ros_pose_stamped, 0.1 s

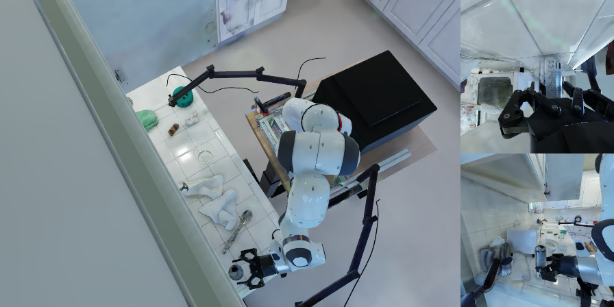R 498 328 67, 89 -24 -38, 26 97 -1, 77. Camera 523 327 1351, -17 -33 -93, -89 46 0
pose: {position: {x: 0.4984, y: 0.3278, z: 0.0671}, orientation: {x: 0.107, y: 0.824, z: -0.076, w: 0.551}}
gripper: {position: 0.0772}

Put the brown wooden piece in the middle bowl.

pose: {position: {x: 0.5035, y: 0.3273, z: 0.0780}, orientation: {x: 0.113, y: 0.823, z: -0.074, w: 0.552}}
gripper: {position: 0.0817}
